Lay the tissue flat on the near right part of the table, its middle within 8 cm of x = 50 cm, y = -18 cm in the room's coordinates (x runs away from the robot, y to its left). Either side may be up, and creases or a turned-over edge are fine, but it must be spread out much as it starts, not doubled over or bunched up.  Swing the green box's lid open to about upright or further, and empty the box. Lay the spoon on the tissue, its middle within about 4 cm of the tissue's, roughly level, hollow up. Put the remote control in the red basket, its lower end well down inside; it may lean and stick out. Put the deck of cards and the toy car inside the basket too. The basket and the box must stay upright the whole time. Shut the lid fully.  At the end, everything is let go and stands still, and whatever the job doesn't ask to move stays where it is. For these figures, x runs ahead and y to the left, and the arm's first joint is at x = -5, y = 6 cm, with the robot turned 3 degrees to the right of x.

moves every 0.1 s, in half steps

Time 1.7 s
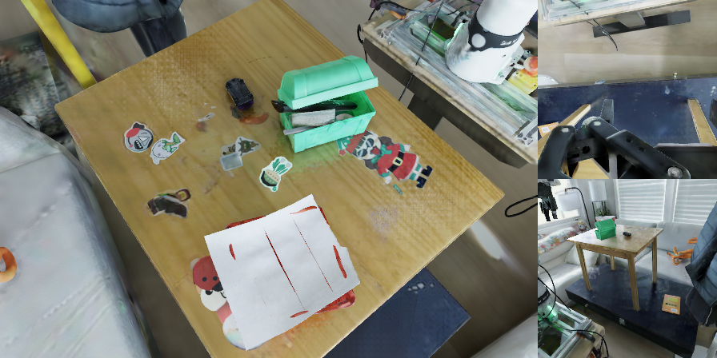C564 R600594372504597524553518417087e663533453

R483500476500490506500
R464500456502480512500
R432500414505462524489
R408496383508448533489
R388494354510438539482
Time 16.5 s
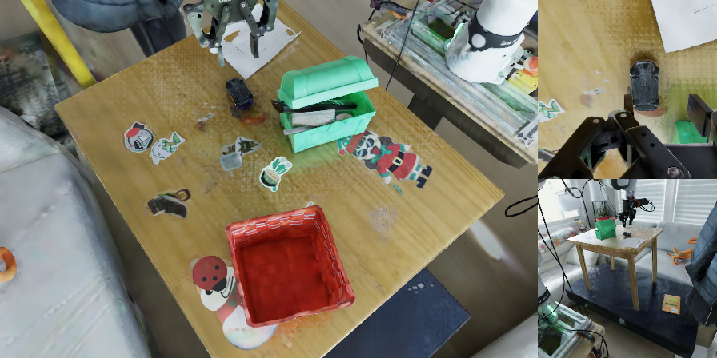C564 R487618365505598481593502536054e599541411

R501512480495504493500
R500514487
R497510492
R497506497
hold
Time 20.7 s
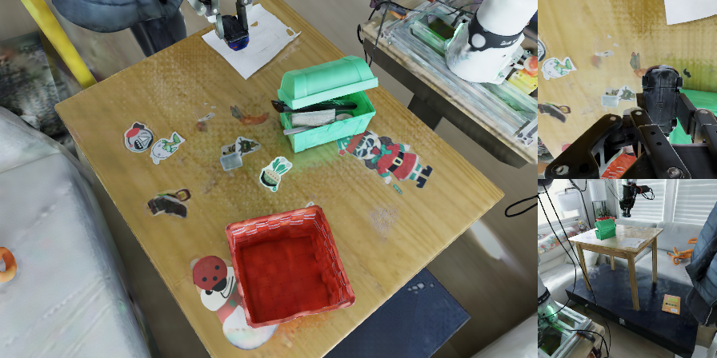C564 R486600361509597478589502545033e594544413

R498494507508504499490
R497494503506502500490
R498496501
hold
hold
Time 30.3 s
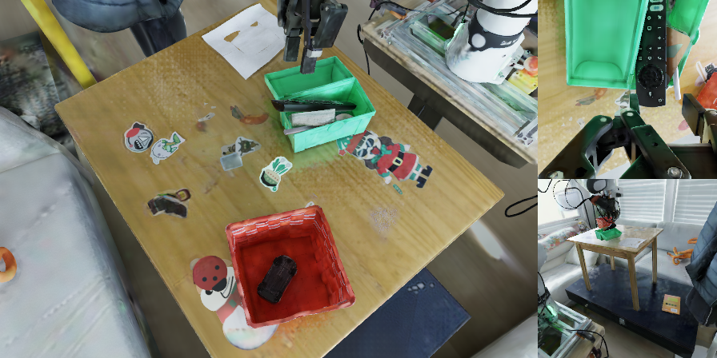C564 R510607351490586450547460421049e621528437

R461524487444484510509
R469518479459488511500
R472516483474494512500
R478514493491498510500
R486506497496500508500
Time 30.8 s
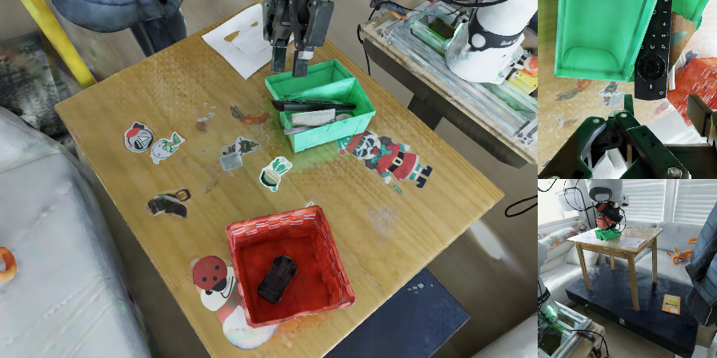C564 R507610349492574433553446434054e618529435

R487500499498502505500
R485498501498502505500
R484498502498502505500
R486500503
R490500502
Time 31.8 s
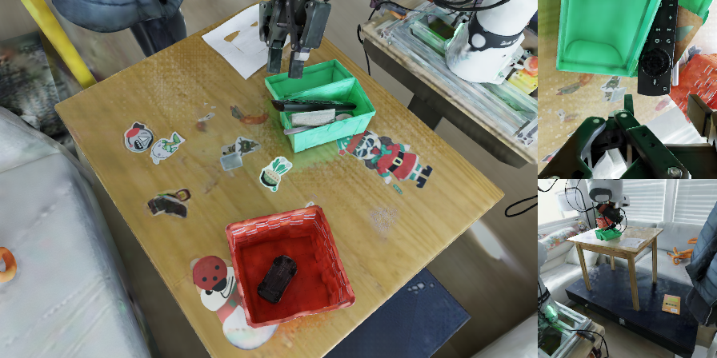C564 R505610349490573432554447435054e618529434

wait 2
R500512489500504500500
R500526477500508500500
R499536468500508500500
R501544468
R502546470
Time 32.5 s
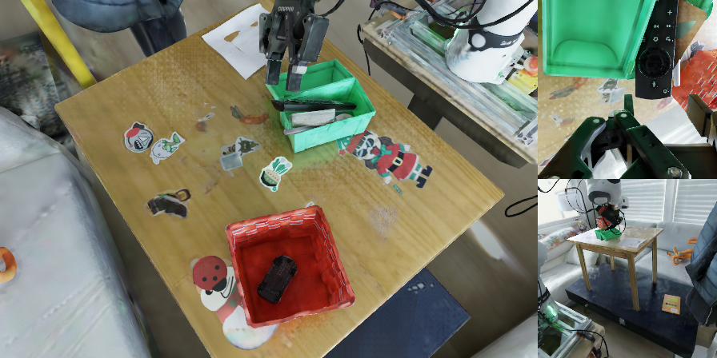C564 R505614345488572432552446433054e617530430

R499542473
R498528482
R498516488
R498504494500500500460
R499498496500500500460
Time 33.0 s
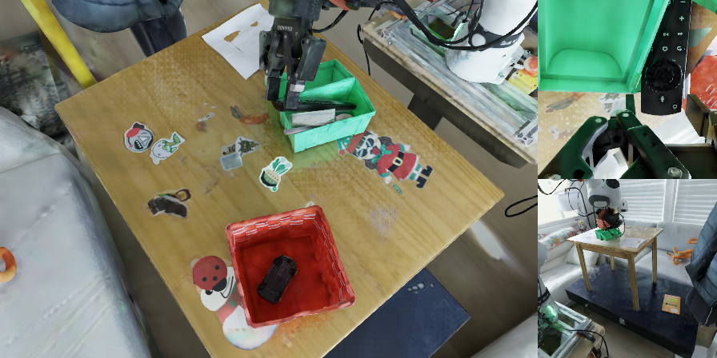C564 R504618342487573433552447433047e617530425

R501498497498500501460
R502498499500500500460
R502500499500500500467
R502500499500500500467
R497480499500500500467
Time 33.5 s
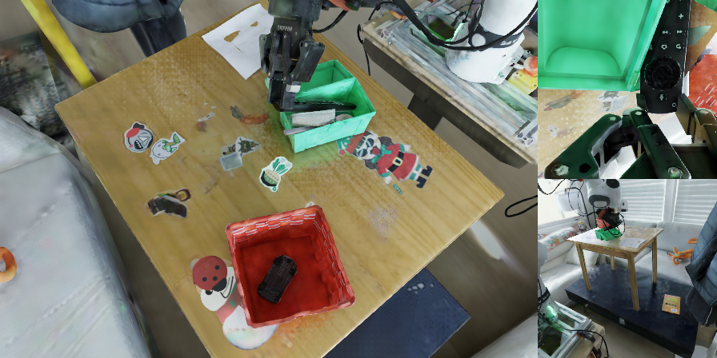C564 R504618342487573433552447433033e617530425

R492460496
R488434496
R489416498
R494390500
R500370504498500494490
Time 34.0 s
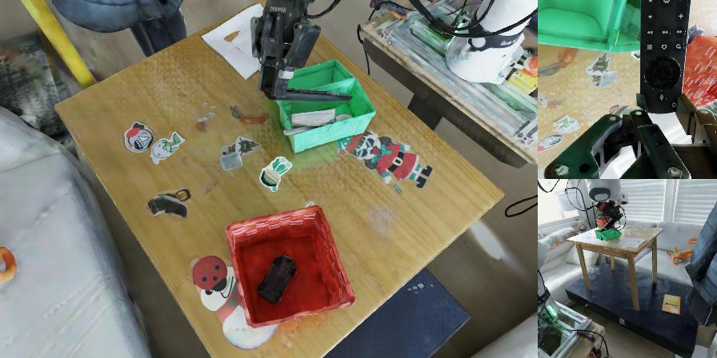C564 R500606340485573433553449432033e617530427

R505374507497500492490
R508384510499500492490
R510426511499500492490
R512462510502500493490
R512490510504500492490
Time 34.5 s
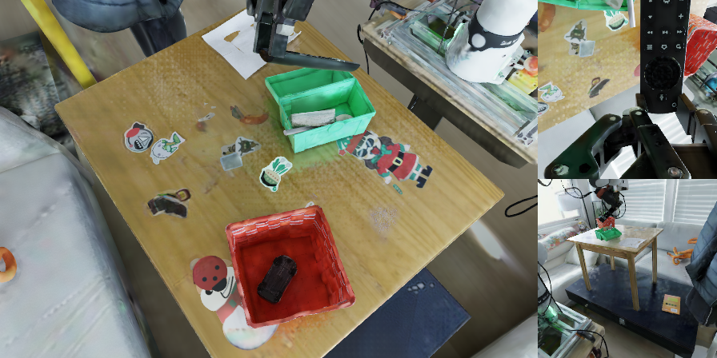C564 R500589339485571431553447434033e618529432

R512502510504500492490
R512502508504500492490
R510502511504500492490
R508500510504500494490
R505496507
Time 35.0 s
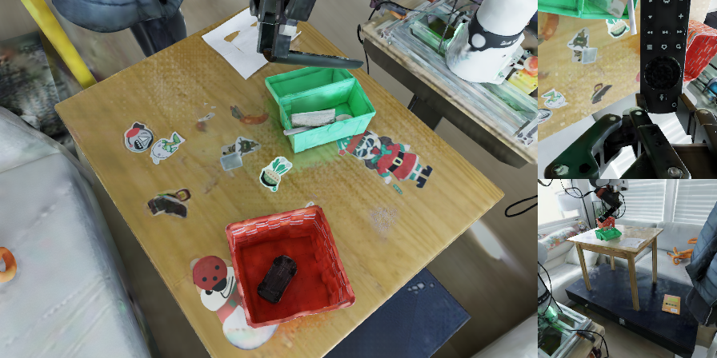C564 R501590340487573433552447433033e618529432

R503494503
R502494499
hold
hold
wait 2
R497498469503504508490
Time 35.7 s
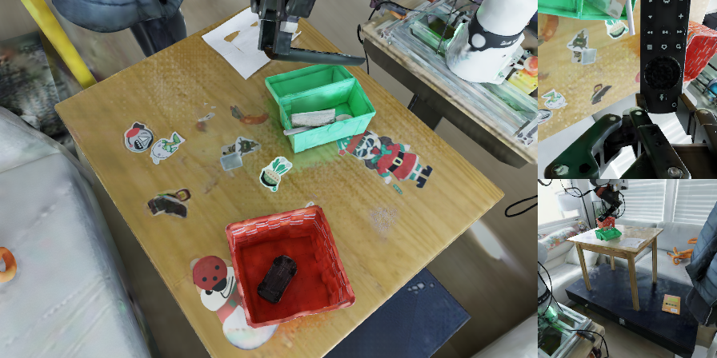C564 R501589340487573433551447433033e618529432

R492496439507510514490
R484490388512518527490
R476488349518524536490
R470490321522528541490
R464492309522530543490
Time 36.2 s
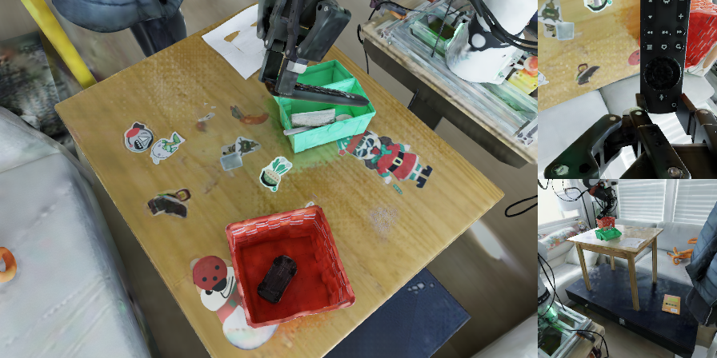C564 R502586320469575442551461423033e619531423

R456494305524532547490
R450490305524532547490
R447486304522532549490
R444478303523532551490
R448492312523530551490
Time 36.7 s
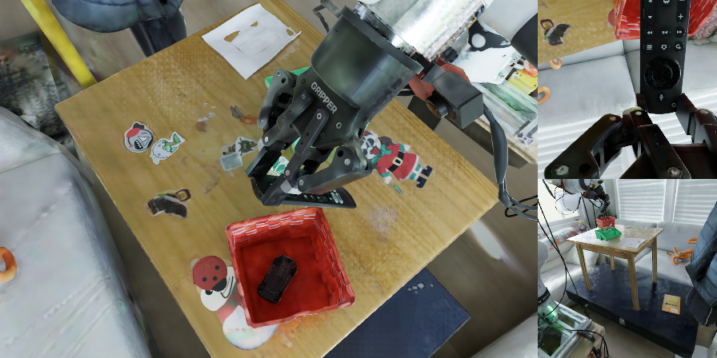C564 R498585287443572460542484411033e619541396

R457508320525528550490
R474550367519520540490
R488584411513510529490
R497592452507504519490
R501578478503500514490
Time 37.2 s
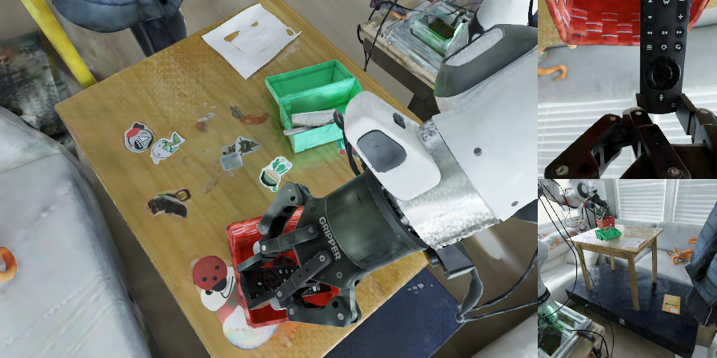C564 R495599269428565474533499406033e619560375

R503554490500498511490
R508544497499496509490
R509522497499496509490
R511508496500496506490
R509496495500496506521
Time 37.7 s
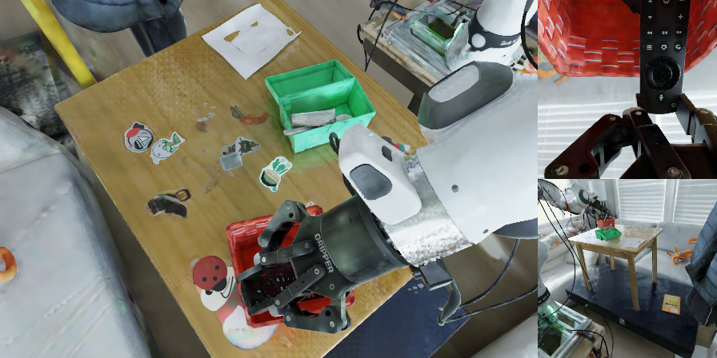C564 R495607269427564475532500405033e620562372

R508490493500496506521
R508492493500496506521
R508492493500496506515
R509496495500496504506
R505500496
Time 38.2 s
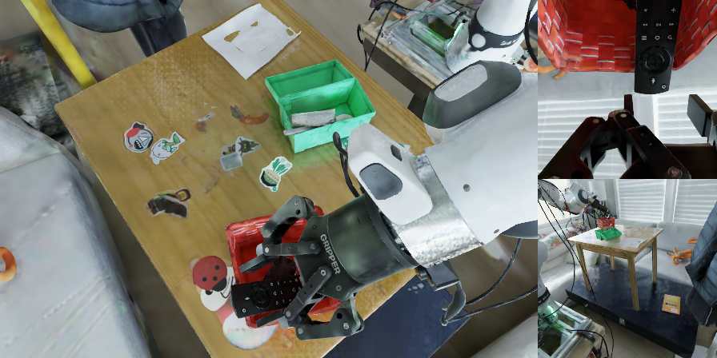C564 R496606268426562474533500406054e621562372

hold
hold
hold
hold
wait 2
R518480508
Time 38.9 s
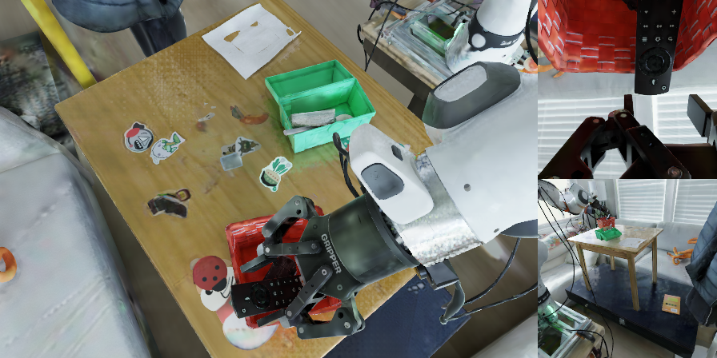C564 R496606268426562474534500406054e622562372

R536460517
R551460552512482493500
R563470585524464483500
R560494623536444472509
R560510646544430464509
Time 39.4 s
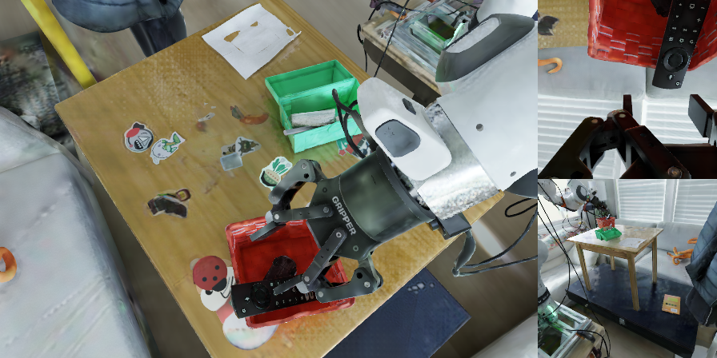C564 R500602278432567472547511412060e624552381

R568520654547420459512
R576518653547416459505
R582516647547414459509
R582514642545414460505
R579516639546414462509
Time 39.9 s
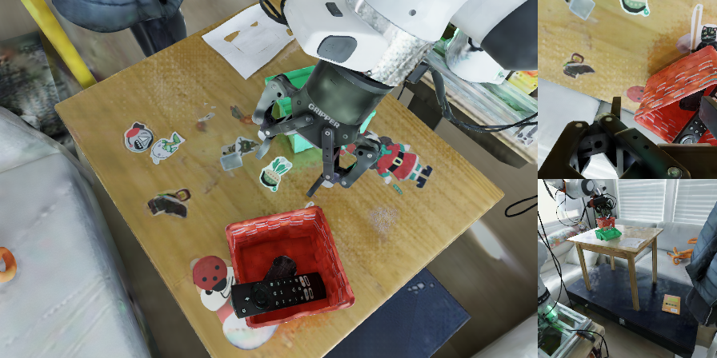C564 R505607305460587473581520445074e617537403

R574518637546416462505
R568520637544418463509
R562520635544418464500
R552514619539426467507
R544506603536432470500
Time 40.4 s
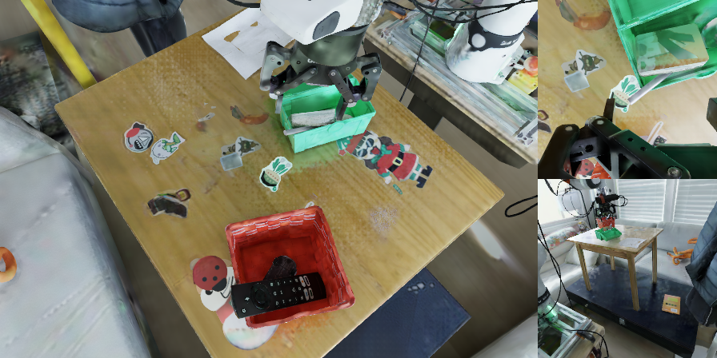C564 R514613335493599492600507500085e615534412

R532496563523454481500
R520490531513472489500
R514488508507486495500
R511486500505492496500
R508486499503494497500
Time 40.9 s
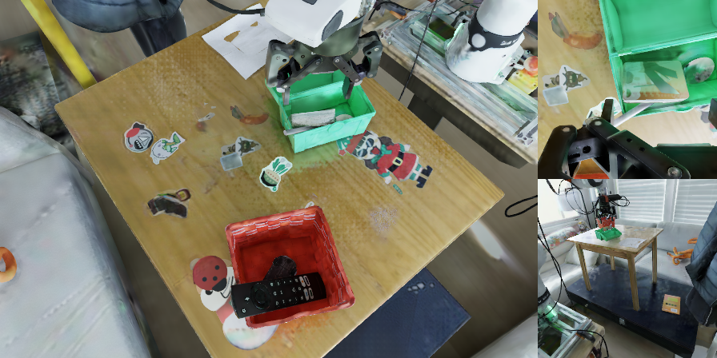C564 R517614341499600499599501515086e614534413

R504486500
R502488499
R500492500
hold
hold
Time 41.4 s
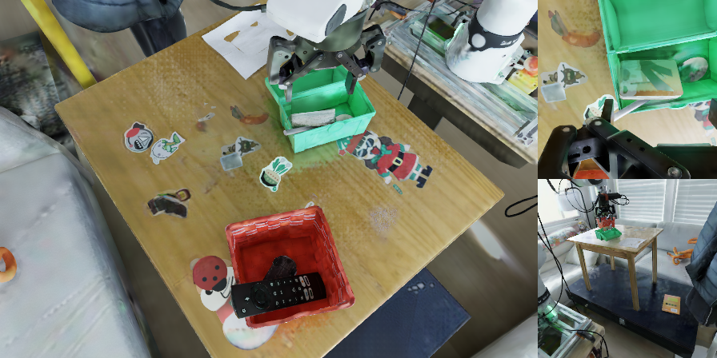C564 R518612341500600499599500517086e614534413

hold
hold
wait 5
R499516496
R498534494500498500500
R497546492
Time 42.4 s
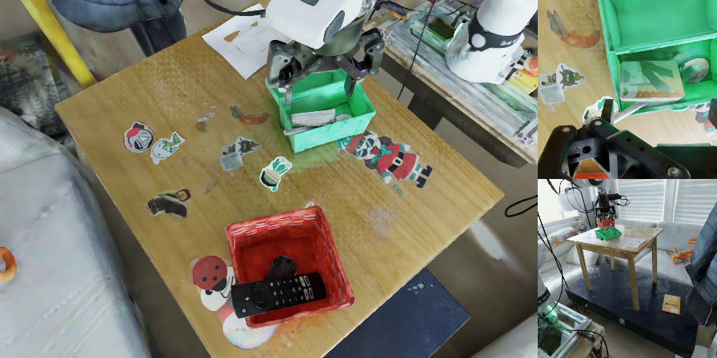C564 R518613341501600500599499517086e614534412

R497554492
R499554492
R502550493
R502534495
R504520494494500500500
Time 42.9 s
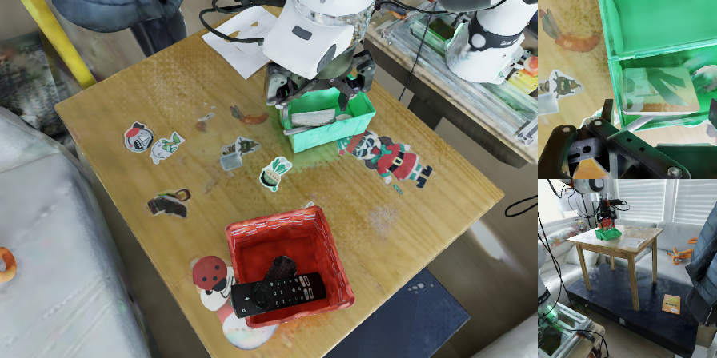C564 R517622340501600503598499518086e612536409

R504510494492500501460
R504504494492500501460
R506504493492500501460
R506504493494500500460
R509506495494500500460
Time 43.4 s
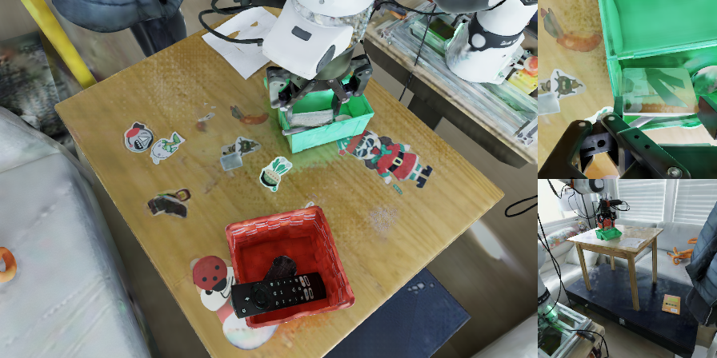C564 R517622340500600502598500518070e612536409

R509506495494500500460
R507486495496500500460
R508466497
R507442495
R506420498
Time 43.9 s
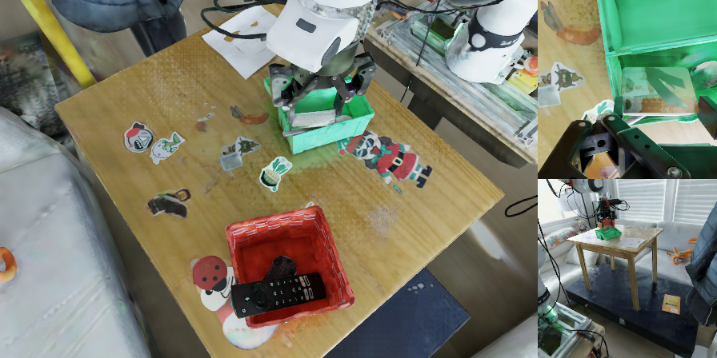C564 R517620339499600499598501518070e613535411

R506390498
R506370498
R504372499
R502386499506502500490
R499424503508504499490
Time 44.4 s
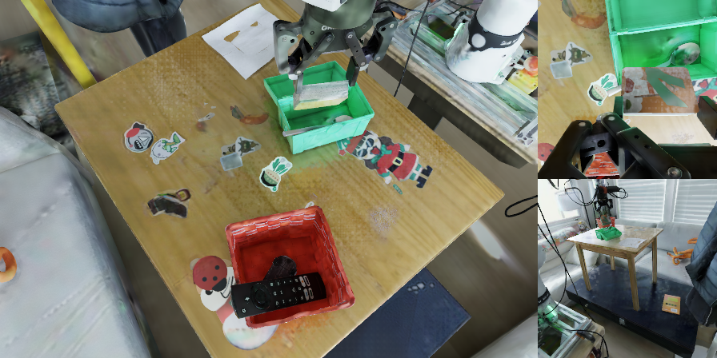C564 R519602337500600496598501520070e614534414

R498456505508504499490
R496478508510506498490
R496486508510506498490
R495488508510506498490
R494488507508506499490
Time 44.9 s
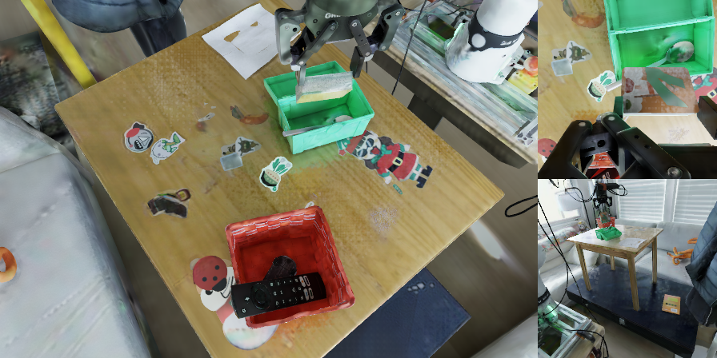C564 R519598337501600497598500520070e614534413

R493488505509504501490
R492490501507504502490
R494492500
R496494500
R496498501
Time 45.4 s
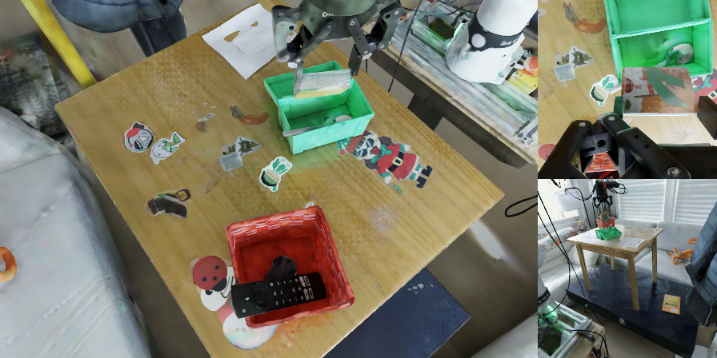C564 R518597337500600500598500518070e613535411

hold
hold
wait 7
R497498474492498501490
R489496447486496503490
R476494396472492506490
